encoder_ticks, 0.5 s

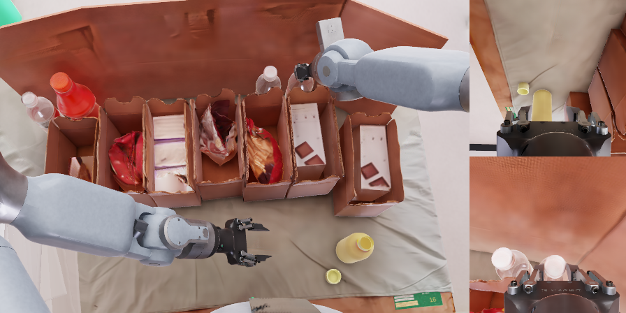R joints -146 -72 70 72 139 -12 21, 650 -109 218, 45 11 -89, 24 -97 0, 34. L joints -17 -49 111 -113 126 1 9, 240 -20 180, 6 -71 -71, 100 9 -1, 55. Camera 119 50 1172, 31 1 -95, 2 -100 0
392,1227,2839,2870,3634,1910,2288,34,1849,1487,3314,760,3481,2062,2153,55

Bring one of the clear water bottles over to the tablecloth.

438,1248,2857,2913,3642,1886,2312,0,1849,1487,3314,760,3481,2062,2153,56
